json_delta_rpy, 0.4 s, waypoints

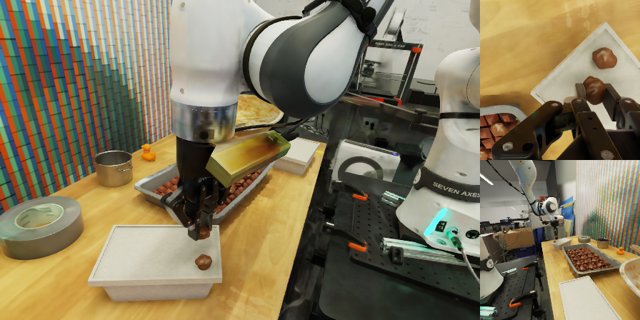R 402 372 111, 0 0 -100, 22 98 0, 20. Camera 213 680 414, 35 -83 -43, -90 -43 9

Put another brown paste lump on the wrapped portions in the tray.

{"arm": {"position": {"x": 109.1, "y": -104.0, "z": -7.2}, "rotation": {"roll": 0.0, "pitch": -0.1, "yaw": 14.6}, "grip": 0.24}}
